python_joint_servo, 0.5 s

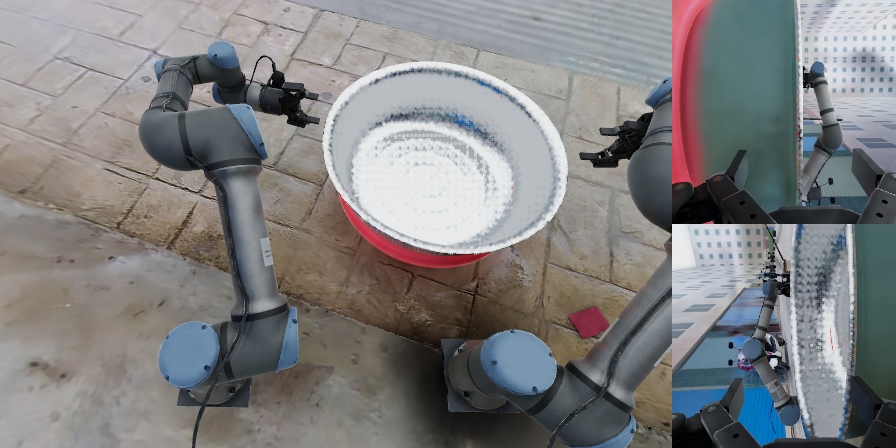R joints -128 -147 -43 -164 148 -86, 538 -613 407, 10 99 -5, -2 -5 -100, 88. L joints -77 -152 -46 -162 26 89, 701 93 344, -21 -98 1, 0 1 100, 87. Camera -116 46 1137, 48 -1 -88, 2 -100 2
right.servo_j([-2.231, -2.574, -0.751, -2.869, 2.585, -1.501])
right.gripper.move(0.088)
left.servo_j([-1.337, -2.649, -0.809, -2.830, 0.446, 1.557])
left.gripper.move(0.087)

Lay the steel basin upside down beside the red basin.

right.servo_j([-2.281, -2.662, -0.685, -2.958, 2.645, -1.603])
